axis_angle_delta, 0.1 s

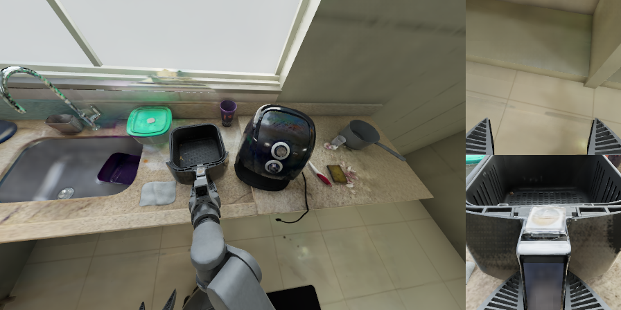R 795 -56 41, 72 -3 -70, -5 -100 0, 50. L 427 225 -235, 48 -1 -88, 1 -100 2, 119. Base. Camera 596 -67 625, 45 -23 -86, -29 -95 10

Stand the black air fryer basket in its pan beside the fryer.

right position: 0.7 -0.3 -0.4; rotation: 0.40 0.81 -0.43 0.3; gripper: 0.8
left position: 0.0 0.0 0.0
base: 0.0 0.0 0.0
